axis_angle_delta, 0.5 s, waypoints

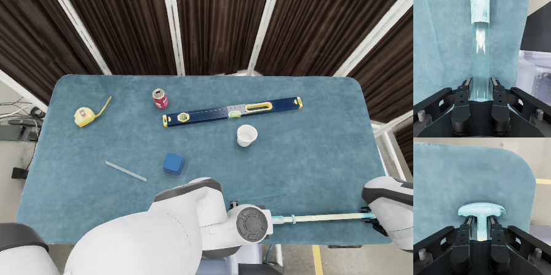R 286 -593 22, 0 0 -100, -100 -7 0, 26. L 248 -118 23, 0 1 -100, -100 -8 0, 32. Camera 251 -23 853, 35 0 -94, 3 -100 1

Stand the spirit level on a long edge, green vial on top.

right position: 1.9 4.0 10.0; rotation: 0.33 -0.65 0.68 10.2; gripper: 5.4
left position: 5.0 1.1 7.0; rotation: -0.95 -0.17 0.27 0.5; gripper: 7.4
